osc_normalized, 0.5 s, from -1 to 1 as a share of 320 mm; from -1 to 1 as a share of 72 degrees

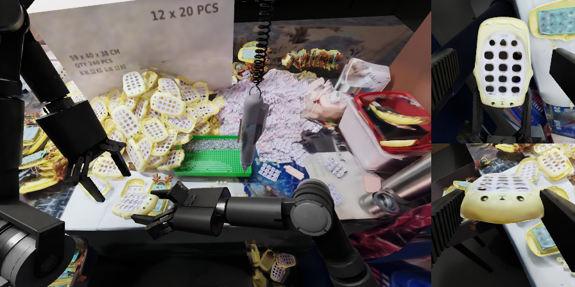R 397 144 158, 15 89 -43, 90 -30 -31, 59. L 431 216 180, -43 -25 -87, 89 -29 -35, 73. Camera 262 -34 597, 57 5 -82, 4 -100 -4

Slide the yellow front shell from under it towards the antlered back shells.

[-0.003, 0.003, 0.001, 0.096, 0.551, -0.264, -0.41, 0.001, 0.003, -0.001, -0.002, -0.001, 0.002, -0.99]
